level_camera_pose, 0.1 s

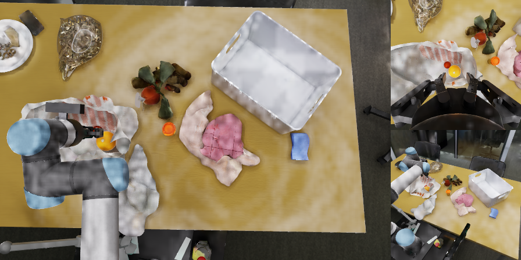R -328 837 141, 6 98 21, 100 -4 -7, 56. Camera 1050, 1 99 17, 100 -1 0
R418709285506598521600496493056

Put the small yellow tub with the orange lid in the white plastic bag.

R441708288506599513592499461056
